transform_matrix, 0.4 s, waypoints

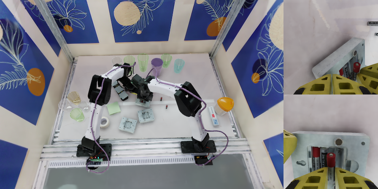R 319 0 48, 20 4 -98, -28 -95 -10, 7. L 367 39 39, -29 -61 -74, -42 -62 67, 0. Camera -203 24 971, 52 -1 -86, -3 -100 -1
right matrix: 0.939 -0.281 0.197 0.319 -0.294 -0.955 0.044 0.000 0.176 -0.100 -0.979 0.048; gripper: 0.007
left matrix: 0.861 -0.419 -0.288 0.367 -0.503 -0.616 -0.606 0.039 0.077 0.667 -0.741 0.039; gripper: 0.000

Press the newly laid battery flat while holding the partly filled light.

right matrix: 0.939 -0.282 0.198 0.318 -0.296 -0.954 0.045 0.001 0.177 -0.101 -0.979 0.054; gripper: 0.000
left matrix: 0.861 -0.419 -0.289 0.366 -0.505 -0.639 -0.580 0.044 0.059 0.645 -0.762 0.032
